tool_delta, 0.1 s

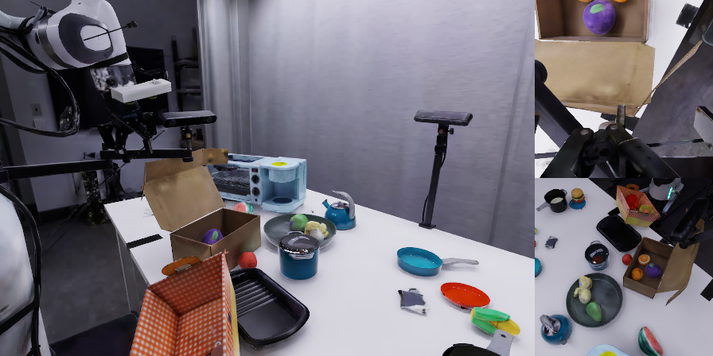R -336 123 733, 8 98 16, -50 18 -84, 66. Camera 458, -1 25 97, 100 3 0

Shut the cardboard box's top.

R444500527499514498501
